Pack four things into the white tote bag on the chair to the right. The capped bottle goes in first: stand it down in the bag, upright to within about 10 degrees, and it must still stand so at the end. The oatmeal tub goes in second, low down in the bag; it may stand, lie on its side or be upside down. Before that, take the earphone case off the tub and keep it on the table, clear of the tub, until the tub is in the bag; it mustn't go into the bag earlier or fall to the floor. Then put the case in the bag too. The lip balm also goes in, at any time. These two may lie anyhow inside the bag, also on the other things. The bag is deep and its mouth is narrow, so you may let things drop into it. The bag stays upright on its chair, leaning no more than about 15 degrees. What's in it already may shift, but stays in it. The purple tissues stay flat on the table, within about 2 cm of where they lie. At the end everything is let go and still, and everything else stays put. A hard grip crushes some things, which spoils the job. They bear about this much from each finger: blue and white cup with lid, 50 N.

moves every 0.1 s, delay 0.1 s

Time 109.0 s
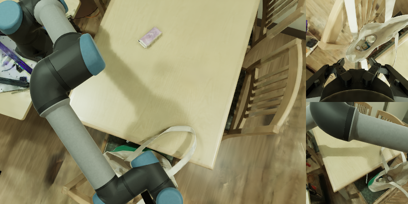C578 R511752215500600500454500589085

R500493498
R500495499
R499498499
hold
hold
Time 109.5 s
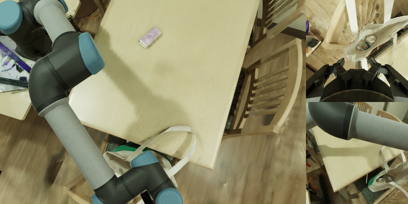C578 R511749215500600500454500589085

R500503501
R500504501
R500503501
R500503501
R500503501
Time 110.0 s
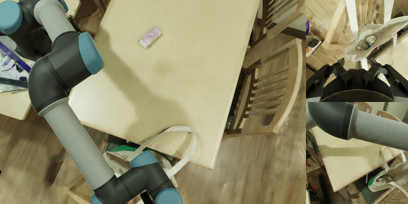C578 R510749215501600500454501589085

R500502501
R500502501
hold
hold
hold
